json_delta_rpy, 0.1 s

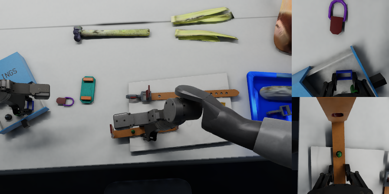R 404 5 36, -3 40 -92, 100 8 1, 26. L 516 392 26, 0 -8 -100, -100 -4 0, 33. Camera 279 3 850, 28 -2 -96, -6 -100 0

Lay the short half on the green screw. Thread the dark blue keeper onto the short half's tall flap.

{"right": {"position": {"x": 0.1, "y": -0.9, "z": 0.1}, "rotation": {"roll": 0.0, "pitch": 0.0, "yaw": -0.4}, "grip": 0.61}, "left": {"grip": 0.30}}
